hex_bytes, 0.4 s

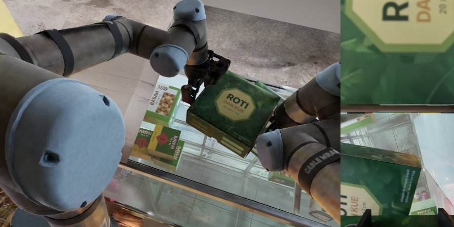R 285 700 353, -17 98 12, -58 0 -81, 88. L 98 698 484, 18 98 -12, -58 0 -82, 87. Camera 811, 0 86 52, 100 0 0

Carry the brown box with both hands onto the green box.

8BC7757E58167F28710018B77148377E77F1868000
